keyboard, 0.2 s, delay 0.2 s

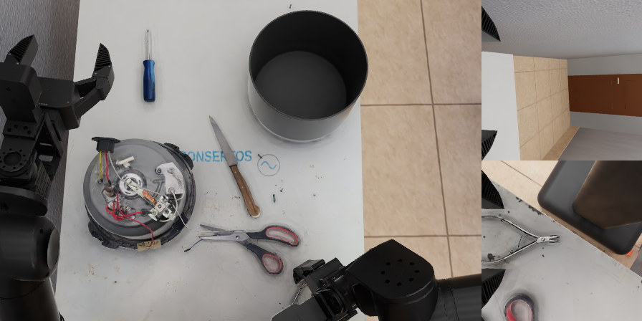R 128 1001 3, -15 99 -9, -53 0 85, 67. L -248 736 371, 11 28 95, 99 3 -12, 94. Camera 1018, 0 97 24, 100 0 0

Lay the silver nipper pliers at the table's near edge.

R> x67
